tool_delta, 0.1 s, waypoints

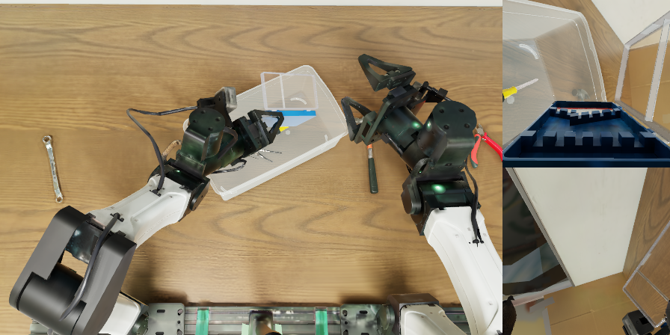R 177 620 354, -52 18 83, -9 96 -26, 93. L 35 750 337, 71 39 59, 51 -86 -4, 70. Camera 903, 0 95 31, 100 0 0

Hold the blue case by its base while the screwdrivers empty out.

R500500501499500500501 L495513486489522547490
